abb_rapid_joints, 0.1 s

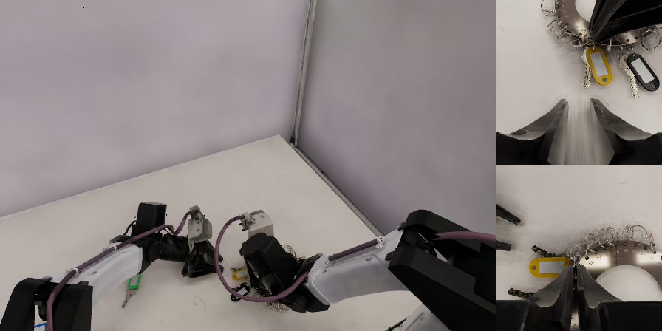R joints 30 88 29 18 26 20, 331 -194 35, 82 -5 -57, -6 -100 0, 6. L joints -34 146 108 -9 67 44, 378 -124 25, -34 -88 -33, -94 35 3, 21. Camera -33 0 714, 67 -33 -66, -44 -90 0
T_ROB_R: MoveAbsJ [29.8,87.8,28.7,18.4,26.2,20.5], vmax, fine, tool0;
T_ROB_R: g_MoveTo 5.9;
T_ROB_L: MoveAbsJ [-34.2,146.3,108.1,-9.4,67.3,43.7], vmax, fine, tool0;
T_ROB_L: g_MoveTo 20.6;

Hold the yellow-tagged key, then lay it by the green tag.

T_ROB_R: g_MoveTo 0.0;
T_ROB_L: MoveAbsJ [-34.9,147.4,108.6,-7.4,67.8,42.5], vmax, fine, tool0;
T_ROB_L: g_MoveTo 20.0;
